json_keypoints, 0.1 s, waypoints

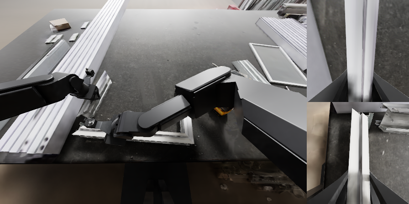R 308 197 59, 3 59 -80, 100 -7 -2, 37. L 498 328 48, 22 -4 -97, -19 -98 0, 36. Base. Camera 218 23 481, 50 0 -87, -1 -100 0
{"right": {"points": [305.0, 125.7, 155.2, 279.7, 198.8, 59.1, 336.7, 195.1, 58.2]}, "left": {"points": [471.0, 332.6, 165.2, 492.8, 300.5, 48.3, 503.2, 355.6, 48.5]}, "base": [0.0, 0.0, 0.000]}

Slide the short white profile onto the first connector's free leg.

{"right": {"points": [304.8, 126.5, 155.7, 284.5, 198.5, 58.9, 332.0, 195.3, 58.4]}, "left": {"points": [469.3, 332.3, 165.3, 491.6, 305.2, 48.3, 500.2, 350.4, 48.5]}}
